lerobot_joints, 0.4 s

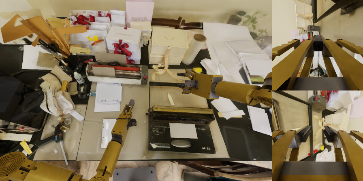R joints -16 56 31 -94 44 89 -27, 631 -222 206, 64 13 -76, 77 -7 64, 43. L joints 33 86 8 -93 6 88 -13, 541 25 130, 85 -27 -46, -48 2 -88, 0. Camera 306 34 703, 47 -5 -88, -4 -100 4
{"right_j1.pos": -15.5, "right_j2.pos": 56.2, "right_j3.pos": 31.2, "right_j4.pos": -93.8, "right_j5.pos": 43.7, "right_j6.pos": 89.0, "right_j7.pos": -26.8, "right_grip.pos": 47, "left_j1.pos": 33.2, "left_j2.pos": 85.8, "left_j3.pos": 7.5, "left_j4.pos": -92.5, "left_j5.pos": 6.1, "left_j6.pos": 87.6, "left_j7.pos": -13.0, "left_grip.pos": 0}

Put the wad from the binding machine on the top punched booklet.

{"right_j1.pos": -15.5, "right_j2.pos": 56.2, "right_j3.pos": 31.2, "right_j4.pos": -93.8, "right_j5.pos": 43.7, "right_j6.pos": 89.0, "right_j7.pos": -26.8, "right_grip.pos": 49, "left_j1.pos": 20.3, "left_j2.pos": 94.9, "left_j3.pos": 28.1, "left_j4.pos": -85.9, "left_j5.pos": 6.6, "left_j6.pos": 68.6, "left_j7.pos": -31.0, "left_grip.pos": 0}
